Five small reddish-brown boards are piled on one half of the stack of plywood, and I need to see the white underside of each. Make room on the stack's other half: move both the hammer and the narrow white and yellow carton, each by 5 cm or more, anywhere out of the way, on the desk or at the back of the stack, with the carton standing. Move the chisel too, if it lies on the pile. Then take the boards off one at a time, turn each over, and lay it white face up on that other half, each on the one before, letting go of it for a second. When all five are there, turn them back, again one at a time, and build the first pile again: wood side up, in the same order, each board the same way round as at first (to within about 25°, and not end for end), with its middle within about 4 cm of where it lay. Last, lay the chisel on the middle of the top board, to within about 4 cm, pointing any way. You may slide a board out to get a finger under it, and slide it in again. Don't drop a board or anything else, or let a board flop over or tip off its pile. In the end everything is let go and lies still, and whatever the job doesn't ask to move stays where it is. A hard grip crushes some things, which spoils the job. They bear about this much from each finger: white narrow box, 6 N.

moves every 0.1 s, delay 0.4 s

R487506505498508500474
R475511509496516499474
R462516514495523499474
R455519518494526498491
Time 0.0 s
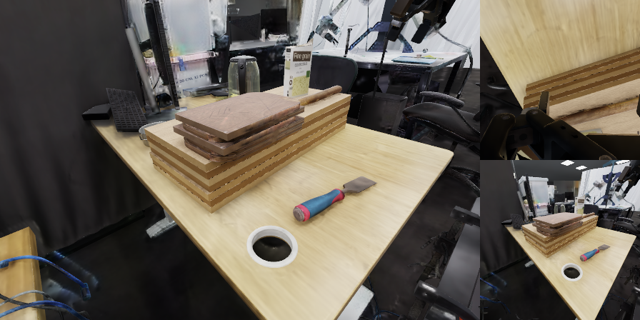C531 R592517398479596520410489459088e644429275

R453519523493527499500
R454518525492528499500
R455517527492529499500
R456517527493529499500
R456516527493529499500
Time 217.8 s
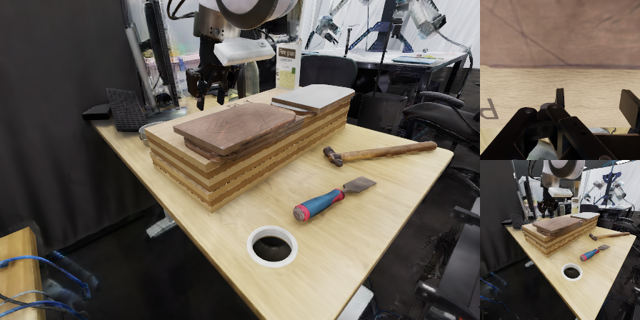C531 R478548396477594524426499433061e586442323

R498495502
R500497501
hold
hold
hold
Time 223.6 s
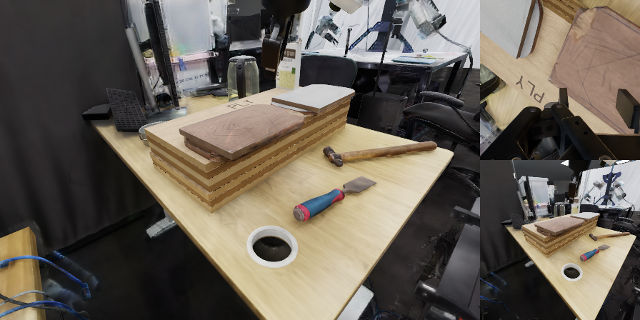C531 R516522372496583556468551421054e621425294

R499502485521481502500
R500504483521481503500
R501505481521481503500
R502506480521481504500
R502506480522482505500
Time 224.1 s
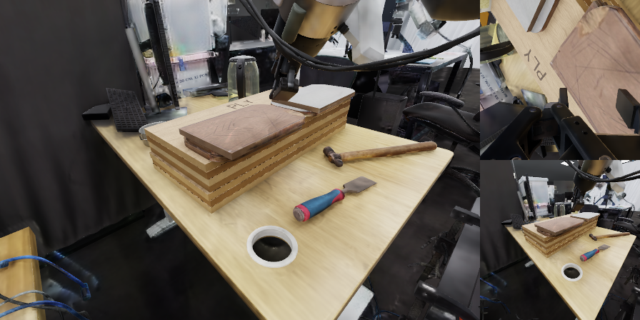C531 R516530368484566574490573433054e622425292

R502506480522482505500
R499508481522482506500
R496512480521482506500
R492517481521482506500
R489522481520482506500
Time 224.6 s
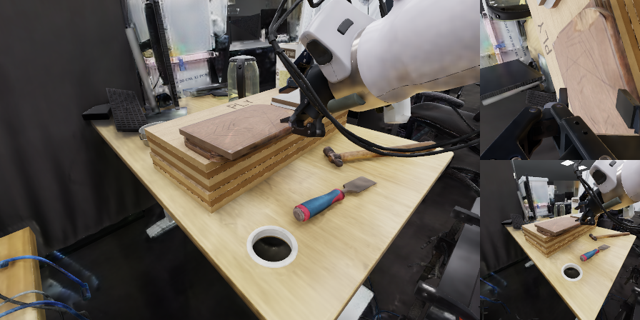C531 R520538360464543583502589455054e621425290

R485525484518483506500
R483528487516485505500
R479525495512489504500
R476521502508493503500
R475514510504497502500
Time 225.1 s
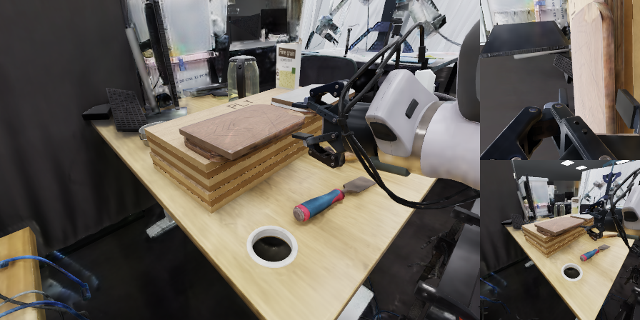C531 R524543355443514581503599485054e613426293

R474506516
R474499519
R478495516
R481496516
R482498516
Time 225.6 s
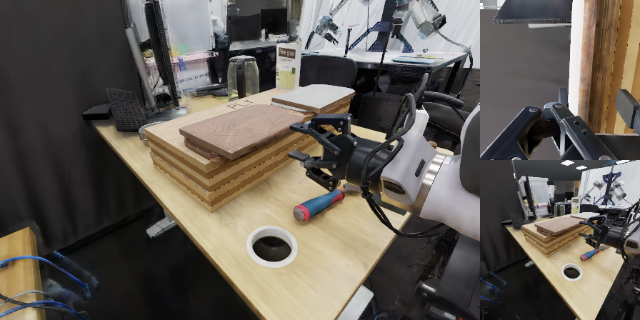C531 R522551351431501573501600499054e594433305

R482499517
R481500518
R481501518
R483502516
R484502514
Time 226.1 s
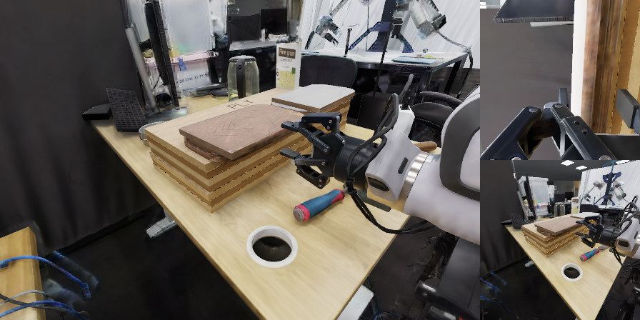C531 R518551354431500572499600500054e592434307

R486502512
R486502511
R486502511
R486501511
R488501510
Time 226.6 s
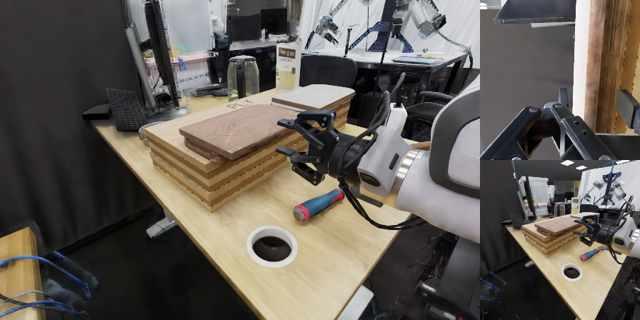C531 R517550356431499572498600499054e592434308

R492501507
R496502503
R499501499
R500500497
R501499496
